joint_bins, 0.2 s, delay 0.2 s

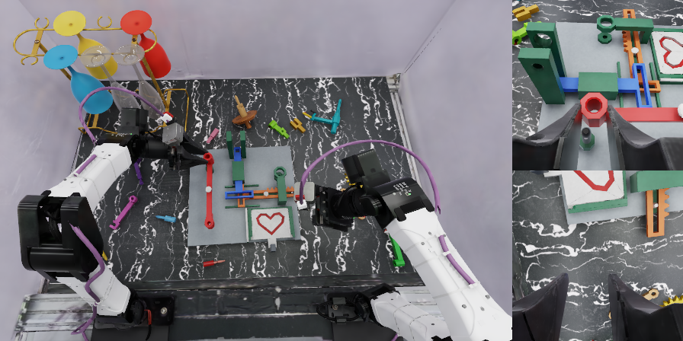R joints 17 74 64 -66 -30 -63, 217 -179 164, 6 52 -85, 99 -10 0, 38. L joints -4 113 78 -30 77 61, 392 122 145, 3 -98 -20, -100 -4 5, 24. Camera 73 -3 839, 37 -2 -93, -2 -100 1

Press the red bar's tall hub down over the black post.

128 128 128 128 128 128 109 128 129 127 127 127 130 0
